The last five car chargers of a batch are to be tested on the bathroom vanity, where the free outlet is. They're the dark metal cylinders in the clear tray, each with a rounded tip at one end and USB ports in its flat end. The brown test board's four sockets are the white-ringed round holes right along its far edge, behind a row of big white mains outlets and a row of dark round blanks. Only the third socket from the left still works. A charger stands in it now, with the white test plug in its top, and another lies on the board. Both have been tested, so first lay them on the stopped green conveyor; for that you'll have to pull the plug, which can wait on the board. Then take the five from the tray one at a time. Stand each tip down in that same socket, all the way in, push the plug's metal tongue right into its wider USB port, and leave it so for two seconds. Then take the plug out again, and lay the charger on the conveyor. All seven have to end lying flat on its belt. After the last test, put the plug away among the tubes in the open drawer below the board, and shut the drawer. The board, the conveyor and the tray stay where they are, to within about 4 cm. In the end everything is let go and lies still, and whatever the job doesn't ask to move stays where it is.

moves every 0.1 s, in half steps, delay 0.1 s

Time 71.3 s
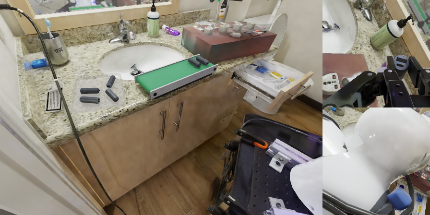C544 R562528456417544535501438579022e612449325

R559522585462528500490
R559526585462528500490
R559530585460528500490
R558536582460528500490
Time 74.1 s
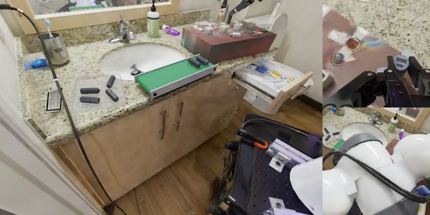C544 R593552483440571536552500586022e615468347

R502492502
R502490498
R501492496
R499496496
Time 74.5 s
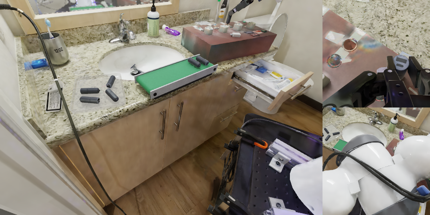C544 R593552484439571536551500586022e615469348

R499500494
R499500494
R499500494
R499500494
R499500494
R499500494
R499500494
R501500494
R501498496
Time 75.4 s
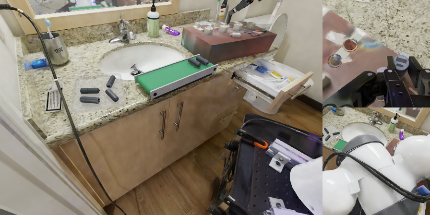C544 R593552484439571535551500586022e615469348

R501496496
R500496498
R500496498
hold
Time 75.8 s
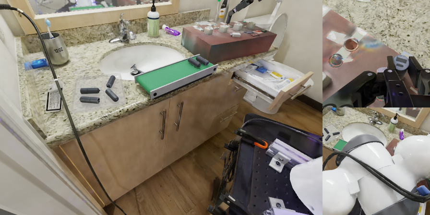C544 R593552484439571535551500586022e615469348

hold
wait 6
R495496503499500504490
R493492505499500508490
R493494505499500508490
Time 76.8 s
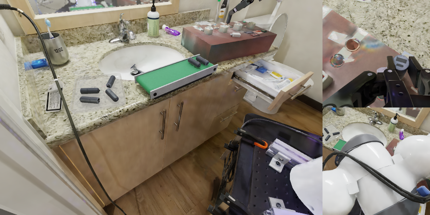C544 R593551483439571535551501586022e615468348

R493494505499500508490
R495496505499500506490
R495496503
R495496503
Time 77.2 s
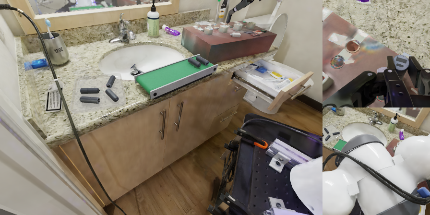C544 R593551483438570535551501586022e615468348

R495498503
R495498503
R497498506
R499500506
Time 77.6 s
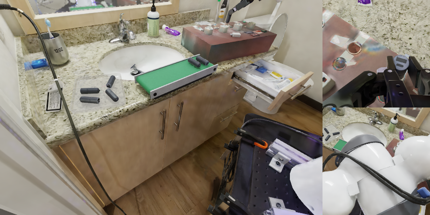C544 R592551483437569535551503586022e615468348

R501500506
R501502506
R501504506
R501504504
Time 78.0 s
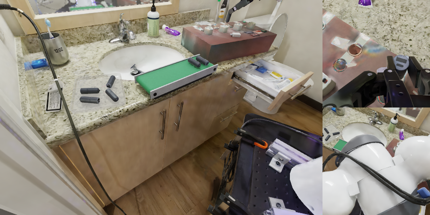C544 R592550483437569535551503586022e615469348

R501504504
hold
hold
hold
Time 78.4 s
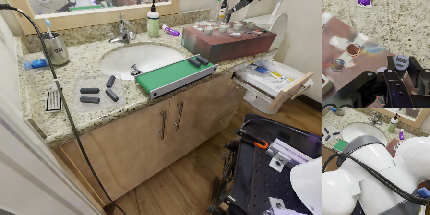C544 R592551484437569535551503586022e615469348

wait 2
R500502498
R501504496498500500490
R501506496
R501508496
R501510496
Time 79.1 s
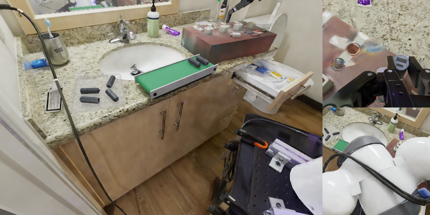C544 R592551484437569535550503586022e616469349

R500510498
R498512498
R498512498
R498512498
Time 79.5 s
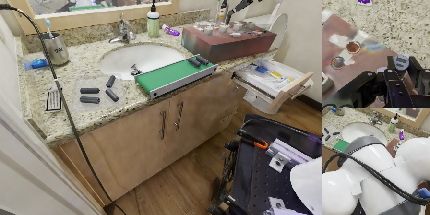C544 R592552484436569534550504586022e616470349

R500512498
R500514500
R500516500
R500520500
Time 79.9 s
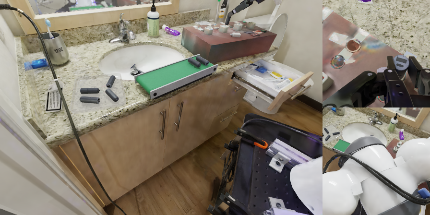C544 R592554483436569534550504586022e616470349

R500526500
R500530502
R500536500
R500540500
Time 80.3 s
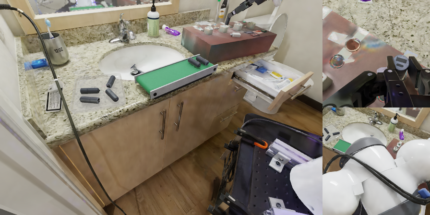C544 R592555483436569534551505586022e616471350

R498542500
R498538500
R498534500
R498530498
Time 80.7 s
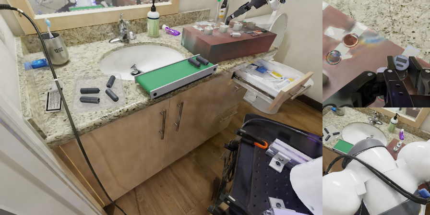C544 R592559484436569534551505586022e616473351

R498524498
R498520498
R498518498
R498516498
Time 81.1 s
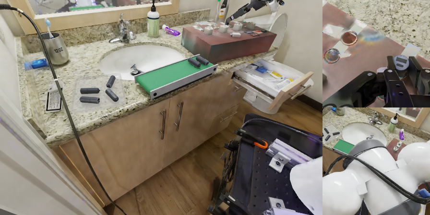C544 R592560484436569534551505586022e616473351

R498516498
R498516498
R498514498
R498508498
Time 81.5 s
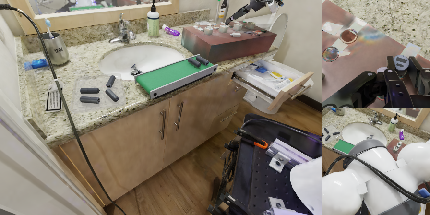C544 R592562484436569534550503586022e616473351

R501500496
R501500496
R501500496
R501500496
R501500496
R501500496
R501500496
R501500496
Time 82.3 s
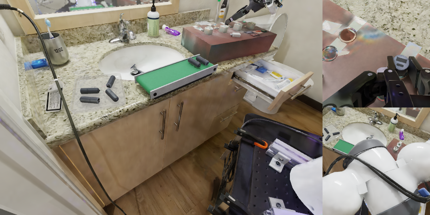C544 R592562484437569535551503586022e616474351

R501500496
R501500496
R501500496498500500525
R501500496498500500525
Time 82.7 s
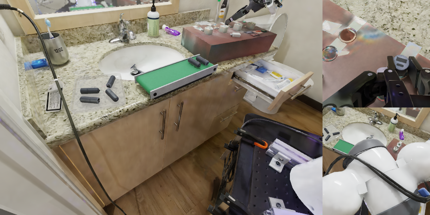C544 R592562484437569535551503586022e616473351

R501500496498500500525
R502494500500500500517
R503484509502500500508
R505484509
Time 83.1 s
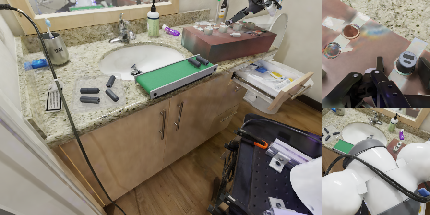C544 R592564482437570534551504586046e616473351

R505486507
R503488507
R503492507
R503496505
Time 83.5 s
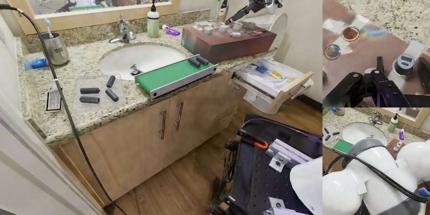C544 R592563483437569534551503586046e616473351

R502500502
hold
R513486494
R524470488
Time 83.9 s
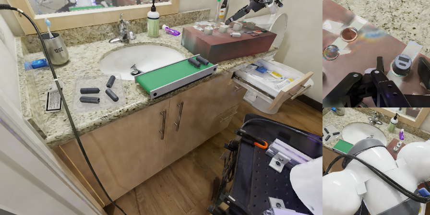C544 R592562483437569535551503586046e616473351

R530450478500496502500
R529432468500490502500
R522428449500482502509
R517430432502478502509
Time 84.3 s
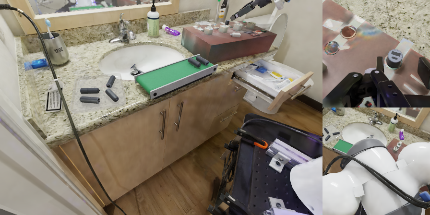C544 R597556482437569534550502587047e617470349

R512448415503474505508
R510466400503472505500
R506484388504472503500
R503492383504472503500
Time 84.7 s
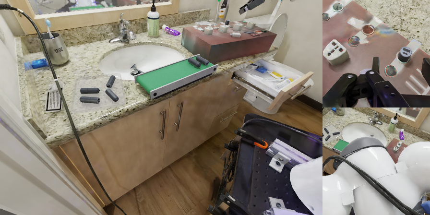C544 R601548473432568528539501592055e620465344

R499500380501472504500
R497504380501470504500
R496504410502478502500
R495508418502480502500
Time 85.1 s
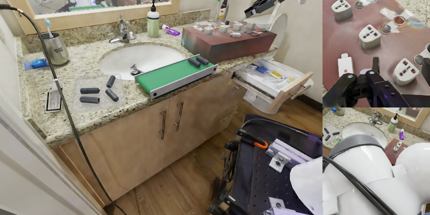C544 R602548459428567519527501596055e621460338

R492510424502482502500
R492512426501482504500
R493508440501486504500
R494510450502488502500
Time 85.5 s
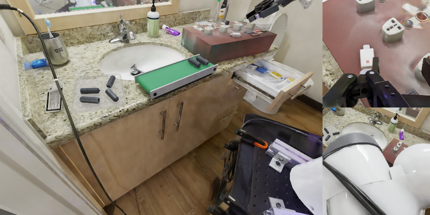C544 R602550451426566514519501598055e621458336

R493510456502488502500
R490510460502488502500
R492510464502490502500
R493508466502490502500
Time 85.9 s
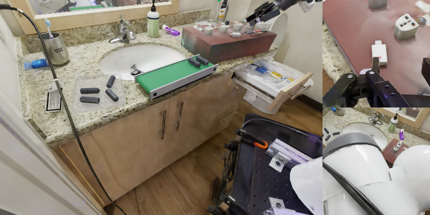C544 R601553447425566511515501599055e621457335

R493508468502490502500
R493506468502490502500
R495506471501492504500
R496502475501494504500
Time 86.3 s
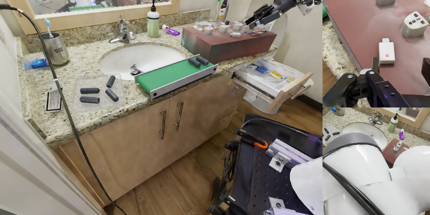C544 R601555444425565508512501599055e621457335

R497500479
R497496483
R496494485
R494494487
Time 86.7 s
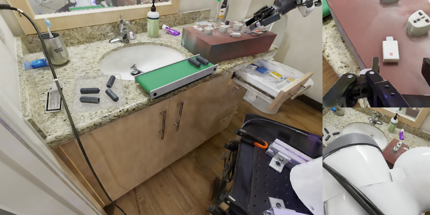C544 R601555443424565507511501599055e622457335

R496494489
R497494491
R499494496
R498496498
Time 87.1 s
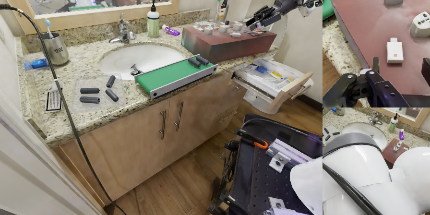C544 R600555441424565506509501600055e622457334

hold
hold
R497500504
R499500504
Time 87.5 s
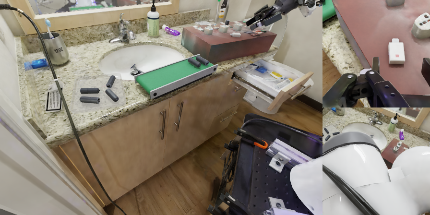C544 R600555441424564506509501600055e621456334

R499500504
R499502504
hold
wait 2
R487516504500498498486
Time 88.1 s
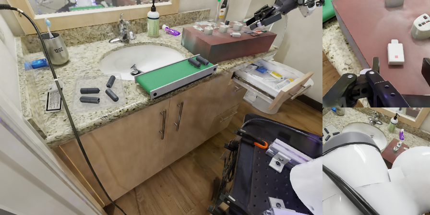C544 R600554441423564507509501600055e621456334

R475526504500498498486
R473528506500498498488
R468532509
R471534514
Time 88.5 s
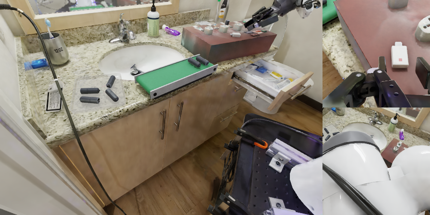C544 R598556440423564505508501600041e621456334

R475534516
R481528515
R483526516
R483524516
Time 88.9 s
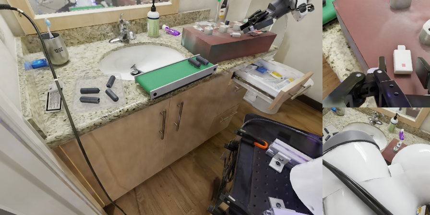C544 R594559440423564505507501600041e620457335

R483524516
R481526515
R481526515
R485522516
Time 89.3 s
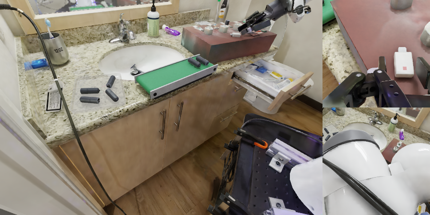C544 R593560440423564505508501600041e620457336

R490518515
R493516515
R495514515
R495514515
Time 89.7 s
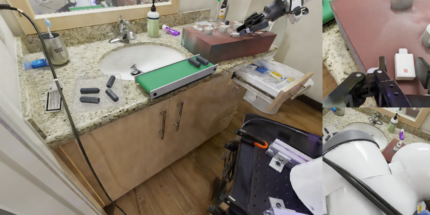C544 R591561440423564505507501600041e619458336

R496514514
R496512512
R496508510
R499504506
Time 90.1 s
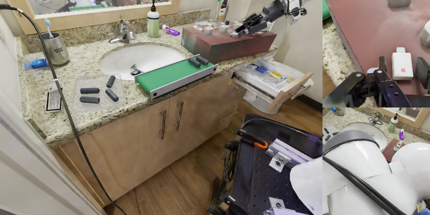C544 R591563441424564506508501600041e619458337

R501500504
R501498504
R501496504
R502496502
hold
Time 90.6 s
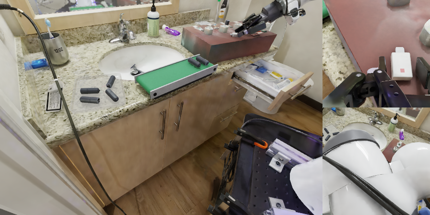C544 R591563442424565506508500600041e619458337

hold
hold
hold
R500500500500500502460
R500500500500500502460
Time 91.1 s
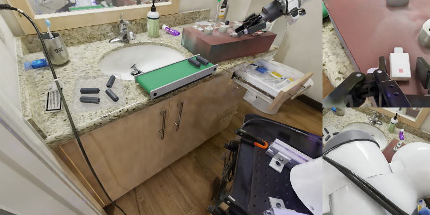C544 R591563442424565507509500600040e619458337

R500500500500500502461
R500500498500500500470
R500500498500498500477
R500500498500498500477
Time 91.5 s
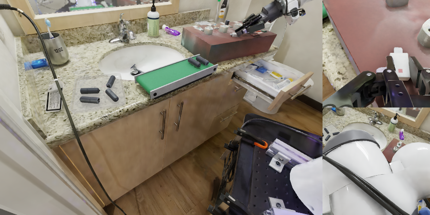C544 R591563442424565507509500600023e619458337

R500500498500498500477
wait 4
R500480498
R500462498502496498490
R502452498511488494490
R505450497520478489490
R505452497527470484490
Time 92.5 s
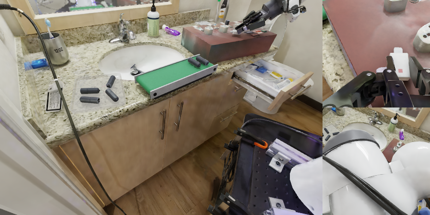C544 R591560444424564506505496600023e619458337

R503454496531466481490
R498458502534462479490
R497462504536462477490
R496466510536462477490
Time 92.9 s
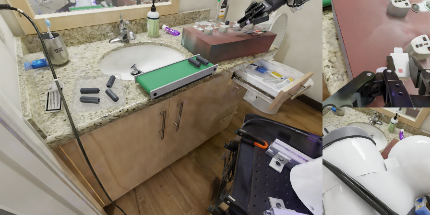C544 R592554445428569505488480597023e618456335

R500470514536462477490
R501476520538462476490
R502478525538462476490
R503482529540464476490
